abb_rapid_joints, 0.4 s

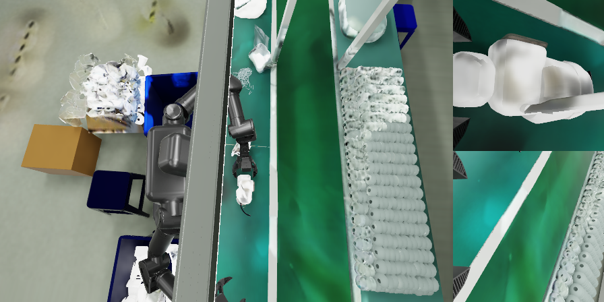R joints 29 -33 -75 -124 -10 48 94, 263 -539 623, 71 41 -57, 51 -86 2, 94. L joints 95 134 85 -127 64 47 -14, 339 -26 464, 2 -61 -79, -100 1 -3, 88. Camera 221 -245 1792, 2 28 -96, 100 -6 0
T_ROB_R: MoveAbsJ [28.6,-33.2,-74.8,-123.7,-9.5,47.7,94.3], vmax, fine, tool0;
T_ROB_R: g_MoveTo 94.4;
T_ROB_L: MoveAbsJ [95.5,133.8,85.4,-126.6,64.0,46.8,-13.7], vmax, fine, tool0;
T_ROB_L: g_MoveTo 87.8;

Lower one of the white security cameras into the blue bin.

T_ROB_L: MoveAbsJ [96.4,135.8,84.9,-124.9,64.0,46.9,-13.0], vmax, fine, tool0;
T_ROB_L: g_MoveTo 87.7;
